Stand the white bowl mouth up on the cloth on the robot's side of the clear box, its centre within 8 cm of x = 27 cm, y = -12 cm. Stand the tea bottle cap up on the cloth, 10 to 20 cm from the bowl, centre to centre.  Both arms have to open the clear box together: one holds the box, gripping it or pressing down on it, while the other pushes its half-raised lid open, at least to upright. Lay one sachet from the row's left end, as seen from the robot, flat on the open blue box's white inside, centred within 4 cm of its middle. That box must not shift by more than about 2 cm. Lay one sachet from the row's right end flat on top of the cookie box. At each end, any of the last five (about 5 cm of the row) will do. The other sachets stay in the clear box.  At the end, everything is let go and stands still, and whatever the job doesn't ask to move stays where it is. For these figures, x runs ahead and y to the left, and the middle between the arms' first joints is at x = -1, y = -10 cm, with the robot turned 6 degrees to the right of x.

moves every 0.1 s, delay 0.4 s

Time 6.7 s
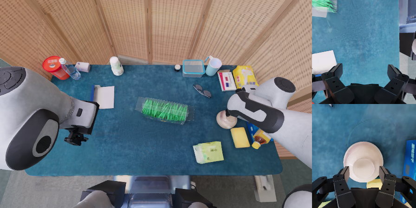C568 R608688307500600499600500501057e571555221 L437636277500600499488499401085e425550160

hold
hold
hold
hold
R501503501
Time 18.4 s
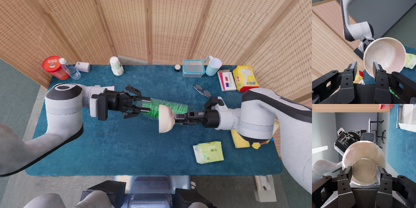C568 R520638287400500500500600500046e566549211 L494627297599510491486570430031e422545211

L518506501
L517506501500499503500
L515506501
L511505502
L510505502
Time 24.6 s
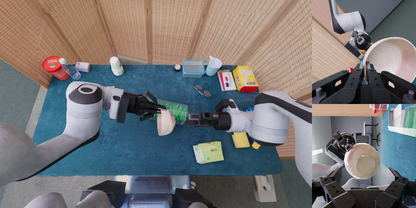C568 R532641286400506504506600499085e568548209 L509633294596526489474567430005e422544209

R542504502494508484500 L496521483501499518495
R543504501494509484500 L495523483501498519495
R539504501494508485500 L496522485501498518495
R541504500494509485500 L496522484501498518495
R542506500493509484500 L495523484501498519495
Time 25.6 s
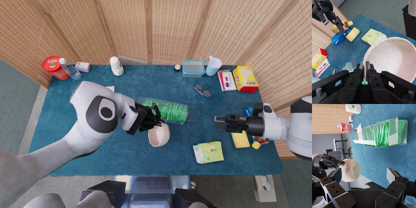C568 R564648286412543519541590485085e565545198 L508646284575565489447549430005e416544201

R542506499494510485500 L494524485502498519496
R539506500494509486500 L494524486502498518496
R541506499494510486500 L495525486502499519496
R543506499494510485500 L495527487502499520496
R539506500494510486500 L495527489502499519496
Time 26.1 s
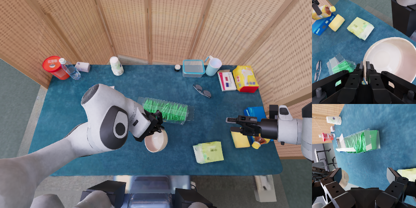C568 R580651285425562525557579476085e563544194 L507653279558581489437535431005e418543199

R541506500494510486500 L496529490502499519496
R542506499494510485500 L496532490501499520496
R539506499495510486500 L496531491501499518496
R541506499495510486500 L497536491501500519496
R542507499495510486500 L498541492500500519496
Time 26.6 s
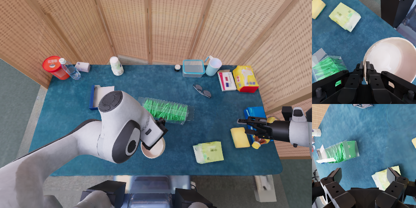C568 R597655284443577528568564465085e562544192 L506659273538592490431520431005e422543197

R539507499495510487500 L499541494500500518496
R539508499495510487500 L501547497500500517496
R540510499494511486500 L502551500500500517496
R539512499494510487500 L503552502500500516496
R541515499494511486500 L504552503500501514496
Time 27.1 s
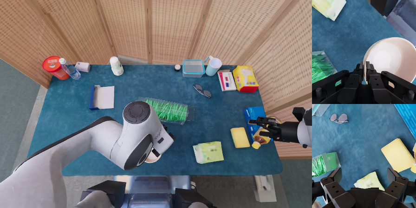C568 R613658283463588529576547455085e562544192 L504668268516598491428505430005e429543199

R543516500494511485500 L505552504500501512496
R540516500495510487500 L506546503501501509496
R538522502495510487500 L506539503501501506496
R535526503495510487500 L507532502501501504496
R530527504496510488500 L506525501
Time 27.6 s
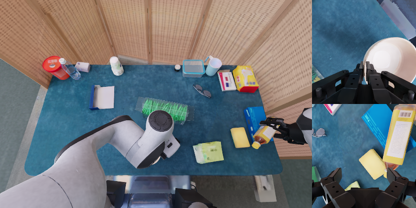C568 R629660282485595527578528444085e563544193 L502683266497599490429491430005e441545207

R522529506496509490500 L506519501
R515528507497508492500 L505515501
R510525507498507494500 L505513500
R507522507499506496500 L505512500
R505519507499505497500 L504512500
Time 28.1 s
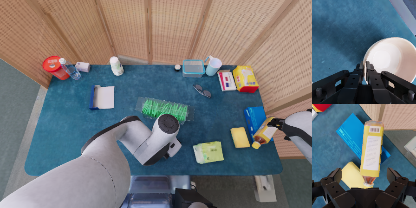C568 R643666281506597522576510435085e568545197 L502692267490599490430486430005e450548213

R503515506499504498500 L504512499
R502514506500504498500 L504512499
R501514506500504499500 L504511499
R501514505500504499500 L504511499
R501516504499504498500 L504510499
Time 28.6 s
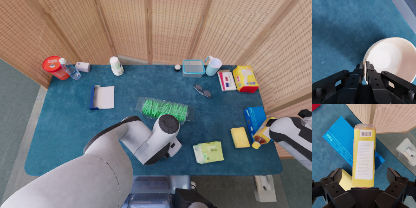C568 R647673282515597519573502432085e572547202 L503694267490599491430486430005e451548214

R501513504499503499500 L502507500
R501511503500503500500 L501504501
R500508503 L500502501
R501506503500503500500 L499502502
R501506503500503500500 L499502502
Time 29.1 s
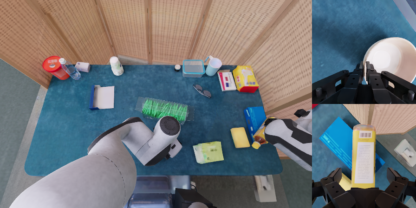C568 R648676283518597519572500431085e574548204 L504696267490599491429486431005e452549215

R500506502 L499502501
R500505502 L500502501
R500504502 L500502501
R501502502 L500502501
R502500501 L500502501
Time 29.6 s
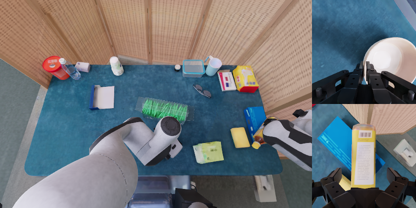C568 R648677283519596518571499430085e574548204 L504696267489599491429486431005e453549215

R502499501 L500502501
R502499501 L500502501
R501499501 L500502501
L499502501
L500502501
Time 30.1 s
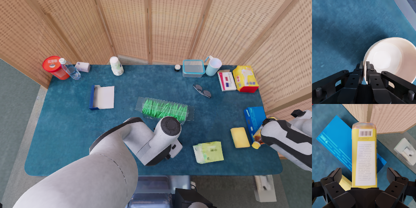C568 R648678283519597518570499429085e575549206 L504696267489599491429486431005e453549215

L500502501
L500502501
R500505501 L499502501500500500529
R500509501 L500502501500500500529
R501520502 L499502501500500500528
R502529504 L499499500499500500519
R503533505 L500492499500500500510
R505533506 L500486499
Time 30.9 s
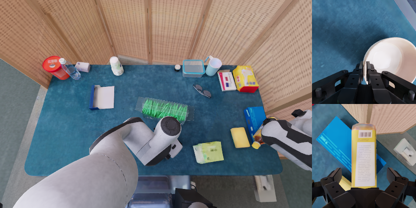C568 R648678283519596518570499429085e575549206 L504696267489599491429487430010e453549215

R505524505 L499475498
R505515505 L497465497499499500500
R504506504 L494455499499495500500
R503501503 L491448501499491500500
R502499501501500500460 L487449505500485499500
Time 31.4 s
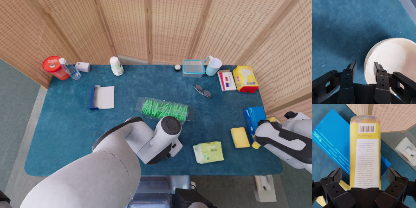C568 R648688284519597518570499429085e580552211 L504697268489599492430487430034e454550216

R501498501501500500460 L484454508500481498500
R501499500501500500460 L482460510500477498500
R501499500501500500460 L481464512500475498500
R501499500500500500460 L481466512499474498500
R500500500500500501460 L482467512499473498500
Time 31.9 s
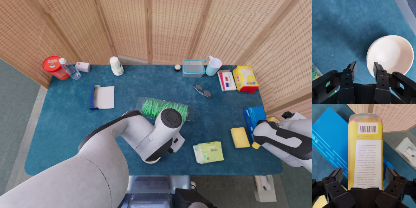C568 R649691285519597518570499429076e582554214 L504686272491599492437488423033e448547212

R500496500500500501460 L483466512499473497500
R500492500500500501460 L484466511499472497500
R499480500 L484466510499472496500
R499469500 L485466510498472496500
R499464500 L487471506498477496500
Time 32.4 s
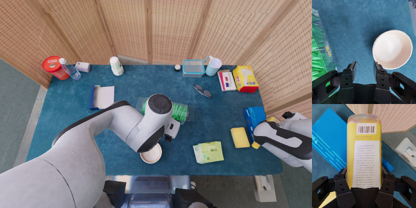C568 R649691285519597518570499429055e582554214 L499676280496600493463492407033e440545209

R499461500 L490476501498483497500
R499463499 L493481497498488497500
R498468499 L495484494497491498500
R497472498 L495486493497493498500
R497476498 L495487492497494498500
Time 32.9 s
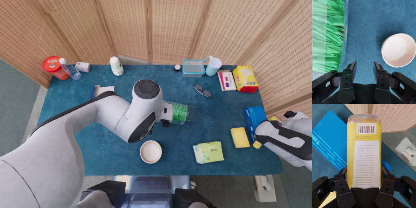C568 R650688285519597517570499429055e581553212 L494667288501600495495495400033e436544207

R497477498 L495487493497494498500
R497477498 L495486493497494497500
R497476498 L495486493497495497500
R497478499 L495487492497496498500
R497480499 L495488490497497498500
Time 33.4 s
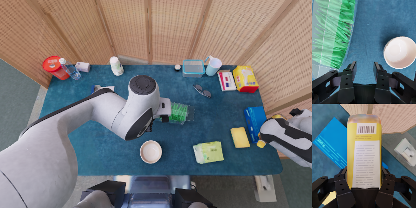C568 R650682286519597518570499428055e578551209 L493665290502600496504496400033e434544206

R497483499 L496490489497498498500
R497485499 L497490489497499498500
R497485498 L497490489497499498500
R498486499 L497490489497499498500
R499489499 L497491491
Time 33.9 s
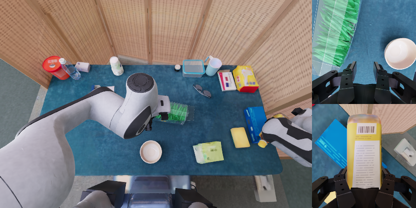C568 R650679285519597518570499428055e577550208 L493664291503600496509496400033e434544206

R500494498 L498494493
L499497494
R499503498 L499501495
R499505499 L499504497
R499504500 L499504499
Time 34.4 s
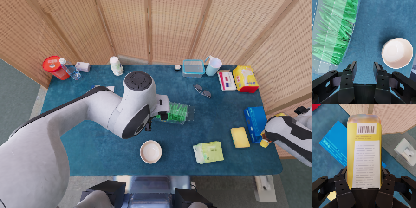C568 R649676286518597518570500429055e575549206 L492662290504600494510494401033e433543205

R499504500 L500503501
R500503501 L501501502
R501502501 L501501503
R502501501 L501501503
R502501502 L501501503
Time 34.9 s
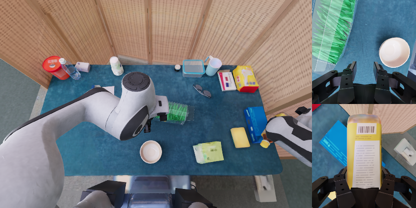C568 R649675285518597518570500429055e575549205 L492661288504600493511492401033e431543203

R502501502 L501501503
R502501502 L501501502
R502500502 L501501502
R502500502
R502500502
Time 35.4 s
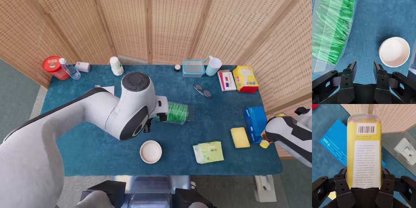C568 R649675285518597517570500429055e575549205 L491661288504600493510492401033e431543203

R502500502
R501500501
hold
hold
hold
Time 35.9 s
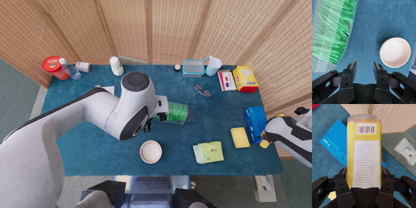C568 R649676285518597518570500429055e575549205 L492661288505600493510493401033e431543203

hold
hold
hold
hold
R496497498499500501490 L500500501500498500466
R491494496498501503490 L500500501500496500466
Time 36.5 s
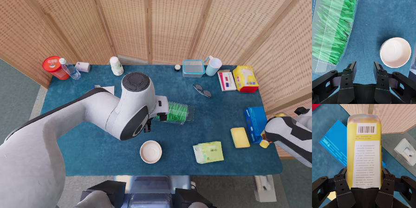C568 R649676285518597518570500429055e575549205 L492661288504600493510493401033e432543204

R478487491495502508490 L500502503501490499469
R466479485492503512490 L499503504501485499478
R467478487493502511490 L499504503501486500487
R463472485493503511490 L498505502500485500500
R459471483492503513490 L498505503500483499500
R454470479490504515490 L499505503501480499500
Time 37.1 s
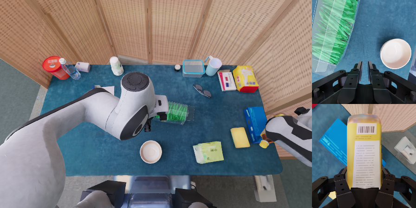C568 R648676284515598516569501428055e574549205 L492661289506600494514493401008e432543204

R451469478490504516490 L498506504501479499500
R450468478490505516490 L498506503501479499499
R450468478489505516490 L498506502501479499499
R450468477489505516490 L499506502501479499499
R451468477489505516490 L499505502501479499499
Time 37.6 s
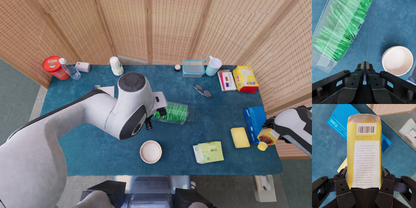C568 R637669280502600507568504426055e569546200 L492662291508600496529494405001e432543204

R451468477489505516490 L499505502501479499499
R451468477488505516490 L499505502501479499499
R451468477488505516490 L499506503501479499499
R452468477488505516490 L500506502500479499499
R451469477488505516490 L500506503500478499499
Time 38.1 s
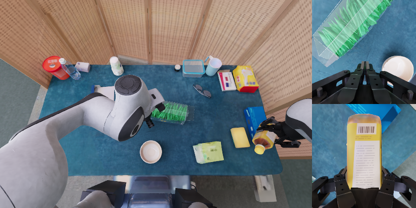C568 R620659273481598495562508422055e563544194 L491665293511599500553494415001e432543205

R449471477488505517490 L500506503501478499499
R451473478488504516490 L500506503501479499499
R449482480488504516490 L499506502501479499499
R447490482487504516490 L499506503501478499499
R451495483488504515490 L499506502501480499499
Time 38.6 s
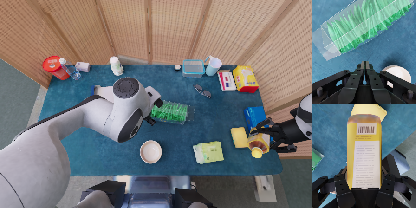C568 R605650267462591485557510418055e560543191 L491666295512599503572494431001e433543205

R451506485488504515490 L499506502501480499499
R451515485487504515490 L499506502501480499499
R449521486487504516490 L499505503501480499499
R460516487489503512490 L499504502501485500499
R460516487489503512490 L499504502501487500499
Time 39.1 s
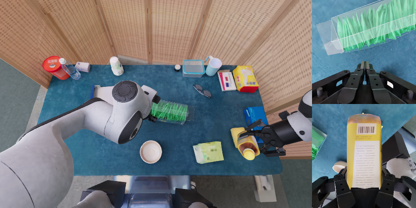C568 R590645263447582478552511415055e559543190 L490668297513599507585493448001e434544206

R459516488489503512490 L498504502501487501499
R454518488488503514490 L498504502501487501499
R461515488489502512490 L498503501501489501499
R459517488489502512490 L498503500501492501499
R458518489489503512490 L498502500501493501499
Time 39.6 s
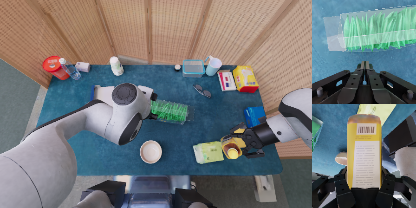C568 R576653261434570473547510412055e562544195 L490670299513599511594491468001e435544207

R454520489488504513490 L498502500501494501499
R462516490489503511490 L499501499501495501499
R461518489489502511490 L499501499501496502499
R460519490489503512490 L499501499501497502499
R455521490489503513490 L499501499
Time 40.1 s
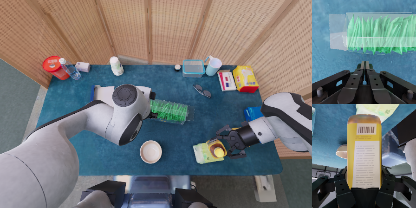C568 R564660260425559470544509410055e565546201 L490670299513598512597490478001e435544208

R462517490490502511490 L499501499
R462519489490502511490 L499501499
R464518489491502511490
R464518490491502511490
R471513489493501510490
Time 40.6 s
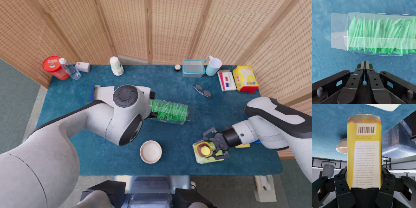C568 R550669259416544468539506408055e569549210 L490671300512598513598490481001e435544208

R475512489494500508490
R479510490495500507490
R482508491496500507490
R483506492496500506490
R486503492497499505490
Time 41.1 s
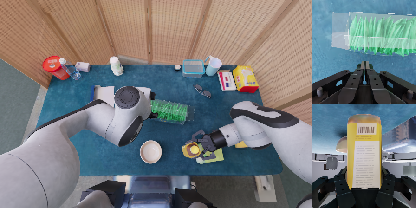C568 R541676259412534467535502407055e573554219 L490671299511598513598492482001e436544208

R489503493497499505490
R490503494498499504490
R492503494498499504490
R492502494498499504490
R492501494498498504490
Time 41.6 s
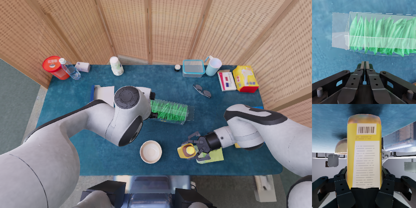C568 R536682258410529468534501406055e575558224 L490671299511598514598492482001e436544208

R492500494498498503490
R492498494498498503490
R492497494498498503490
R492497494498498503490
R492497493498498503490
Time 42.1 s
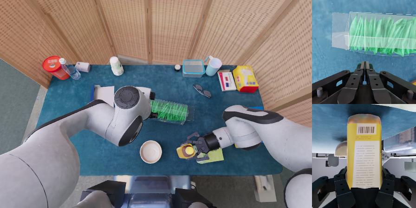C568 R536684258410529468534501406055e576559226 L490671299511598514598492482001e436544208

R492497493498499503490
R492497493498499503490
R492497493498499503490
R493497494498499503490
R495497494498499502490
R498497496
R500497497
R501496499
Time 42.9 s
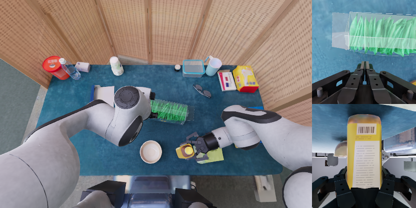C568 R535685257410528467535501406055e577560227 L490671299511598514598492482001e436544208

R502496499
R502497499
R502497500
R502497500
R502497500
R502497500
R502498500
R502498500
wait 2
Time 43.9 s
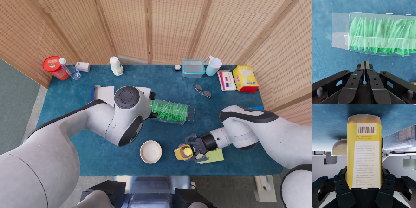C568 R533684256410525466536500407055e577561228 L490671299511598514598492482001e436544208

hold
hold
hold
hold
hold
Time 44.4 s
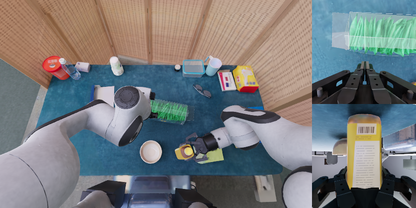C568 R534684256409526466535500406055e576560227 L490671299511598514598492482001e436544208

hold
R500501500500500500530 L500501501
R500501500500500500530 L500503503
R504500501500500500530 L500508509
R509501504500500499522 L500512514
R519500508500500499513 L500518519
R529499511 L500522523
R537497519500501498500 L500522523
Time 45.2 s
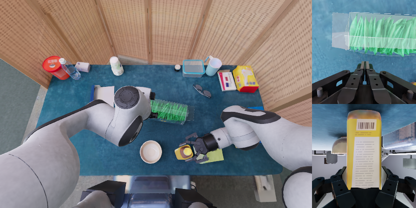C568 R534683256409525466535500406068e576560227 L490671299511598514598491482001e436544208

R541496527500503497500 L501521521
R535498526500503496500 L502517517499500500499
R531498530500504495500 L502514514
R527497534500506495500 L502512511
R525497536500506494500 L501510510
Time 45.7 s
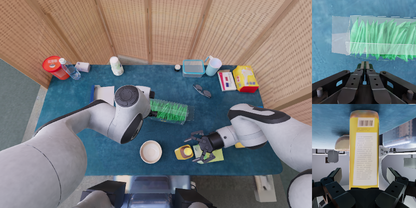C568 R540679259409525468533501406085e578559225 L489674303511598514598491482001e438545211

R524495542500509494500 L501510509
R523494546500511494500 L501510509
R523493549500512494500 L501510508
R517498537500509495500 L501510508
R516500539500511494500 L501510508
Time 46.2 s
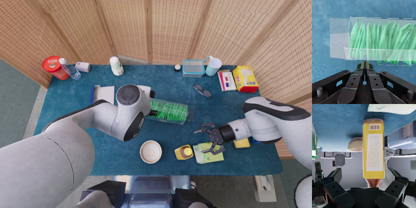C568 R550676268408529474528500404085e580559224 L490677305511598514598491481001e441546214

R514502543500513493500 L501510508
R513504543500513493500 L501510508
R506511546501516491460 L501510508
R499516545501518489460 L502510508
R495518536500514490460 L502509507
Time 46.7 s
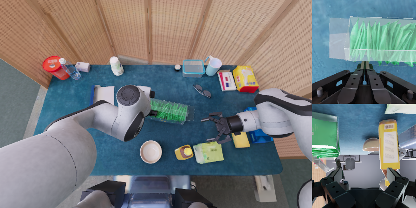C568 R558670283407535486515498401085e579558222 L489678305511598514598491481001e441546215

R487521526500513491460 L502509507
R483523520500512492460 L502509507
R483524516500511492460 L502509507
R486522511499509493460 L502509507
R489520509499508493469 L502510506
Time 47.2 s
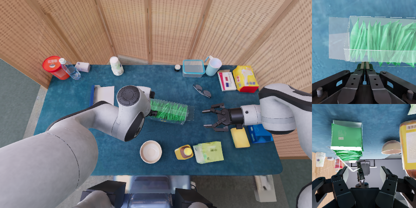C568 R559669297409542502497499400056e577557221 L489679305511598514598491481001e442547216

R492518509500508494479 L501510506
R494517508500507494488 L501510506
R496516506500505495500 L501511504
R498515504499504495500 L500512503
R499514504499503496500 L500513501
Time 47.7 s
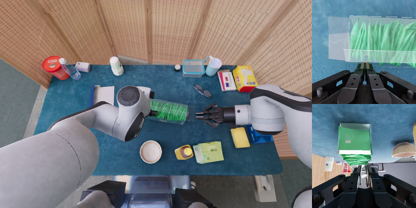C568 R554673301412546511487499401007e574555221 L489680305511598514598491481001e442547216

R499513504499503496499 L499513500
R499513504500502496499 L499513499
R499513504500502496499 L499512499
R499511503500502497499 L500510499
R499508502 L500510499
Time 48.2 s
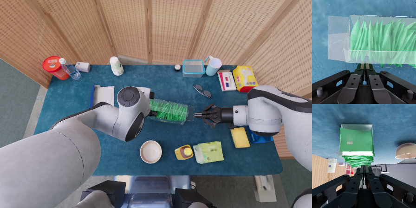C568 R553673302413547514484499401001e573555220 L489681305511598514598491481001e443547217

R500506502 L500510499
R501503501 L500510499
R502502501 L500510499
R501501501 L500510500
L500510500
